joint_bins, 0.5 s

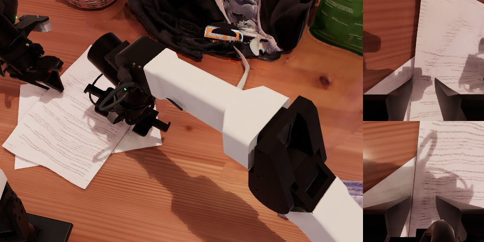R joints 60 155 142 -61 -7 69, 259 206 19, 1 31 -95, 17 94 30, 36. L joints 23 112 73 -57 17 30, 313 378 28, 1 -33 -95, -18 -93 32, 37. Camera -47 12 625, 49 11 -87, 21 -98 0

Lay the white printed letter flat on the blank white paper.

128 129 130 127 128 128 103 128 129 128 128 128 128 104
